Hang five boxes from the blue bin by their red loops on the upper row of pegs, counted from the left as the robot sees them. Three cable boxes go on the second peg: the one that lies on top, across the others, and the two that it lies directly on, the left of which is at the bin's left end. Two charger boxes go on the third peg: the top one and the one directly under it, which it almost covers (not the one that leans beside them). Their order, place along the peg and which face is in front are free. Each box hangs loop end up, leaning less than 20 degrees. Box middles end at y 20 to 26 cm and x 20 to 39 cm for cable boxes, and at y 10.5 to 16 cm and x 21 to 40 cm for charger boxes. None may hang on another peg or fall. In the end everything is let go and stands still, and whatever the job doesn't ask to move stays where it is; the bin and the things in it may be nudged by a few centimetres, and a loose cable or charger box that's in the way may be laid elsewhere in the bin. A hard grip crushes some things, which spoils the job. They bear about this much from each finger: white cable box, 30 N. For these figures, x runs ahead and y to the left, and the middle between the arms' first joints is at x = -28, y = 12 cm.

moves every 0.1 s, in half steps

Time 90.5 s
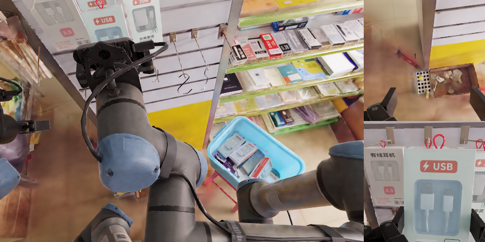C563 R461587341471524593596501529077 L389649320495588548599500512087

R478492499
R490494499
hold
hold
R499500508500498500500
R496502518
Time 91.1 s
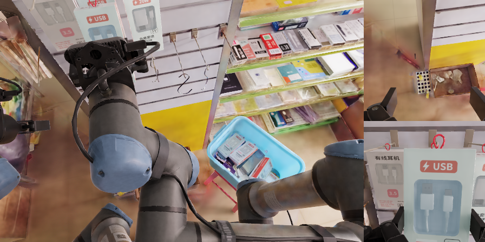C563 R459586342471523593595501530077 L389649320495588548599500512087

R493504527498498500500
R490506529
R492506529502498502500
R492510529506498503500
R492512529510500503500
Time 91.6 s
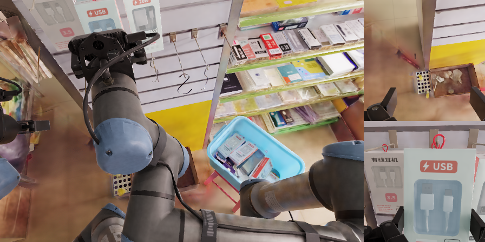C563 R457588348469521593595502531077 L389649320495588548599500512087

R490512529512500501500
R490510535522500505500
R489510543529500508500
R489512541525500507500
R490514533514500504500
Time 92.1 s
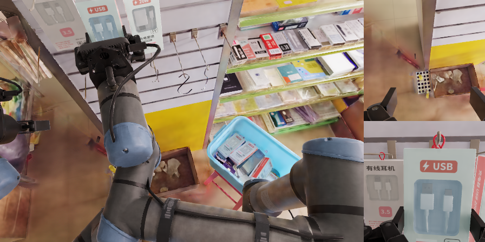C563 R455590356469504595595501531077 L389649320495588548599500512087

R496508516
R497504506
R500500500
hold
R502498498500500500511
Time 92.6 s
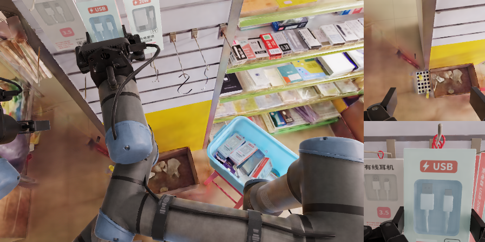C563 R454591358469503595595501531077 L389649320495588548599500512087

R502500498500500500511
R502500498500500500511
hold
hold
hold
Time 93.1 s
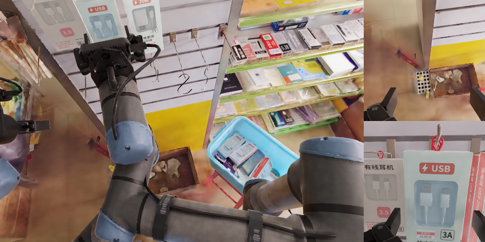C563 R454591357469503595595501531088 L389649320495588548599500512087

hold
R504500486490500497500
R507500473483500494500
R535500448469498490500
R559500435463496487500
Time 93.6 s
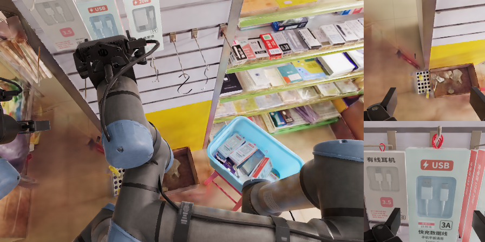C563 R458591352469517594595500532088 L389649320495588548599500512087

R600494444475490493500
R619488465494484499500
R625488481508482503500
R617488484508484503500
R584492488506490503500
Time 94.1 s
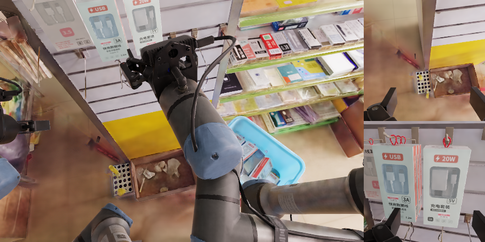C563 R483589344459521589591501542088 L389649320495588548599500512087

R557494493504492502500
R523498497
R510498499
hold
hold
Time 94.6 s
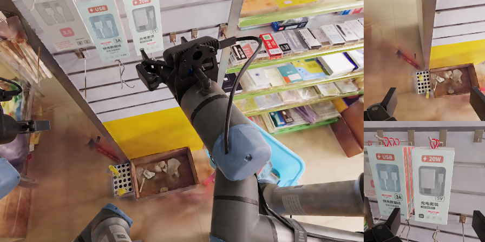C563 R488588343456519588590501544088 L389649320495588548599500512087

hold
hold
hold
hold
hold
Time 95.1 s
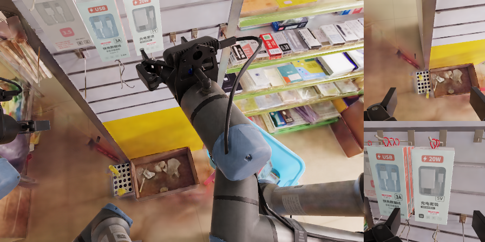C563 R488588343456519588590501544088 L389649320495588548599500512087

hold
hold
hold
hold
hold
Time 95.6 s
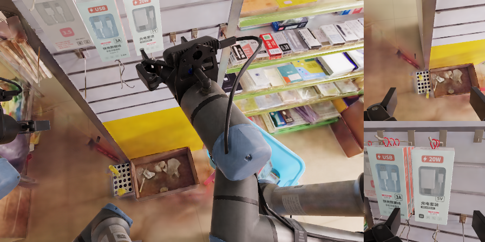C563 R488588343456519588590501544088 L389649320495588548599500512087

done
